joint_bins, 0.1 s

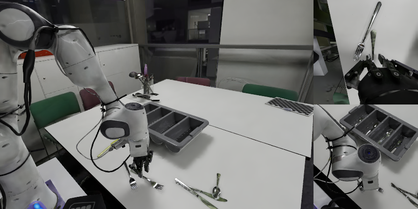R joints -5 17 -18 -149 23 165 44, 381 -200 40, 1 -1 -100, 100 4 1, 35. Camera 35 -645 639, 66 63 -42, 67 -74 -6

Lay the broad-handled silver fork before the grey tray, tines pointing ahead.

127 130 130 129 130 129 127 99
